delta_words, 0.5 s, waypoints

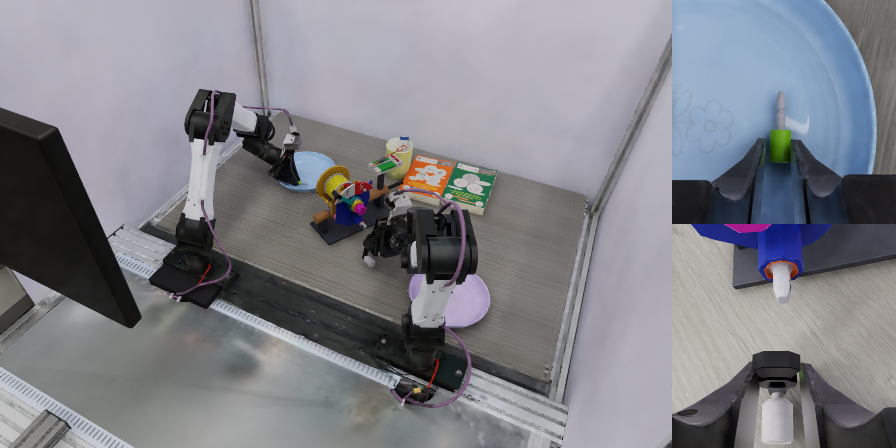R 91 929 918, -57 34 75, 82 28 49, 23. L -124 982 1240, 84 52 -16, -17 -2 -99, 11. Camera 1006, 0 69 73, 100 0 0

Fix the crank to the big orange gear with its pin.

R up 23 away 19 tipaway 6 tipright 1 close 23 L left 2 down 2 away 1 tipleft 1 close 11
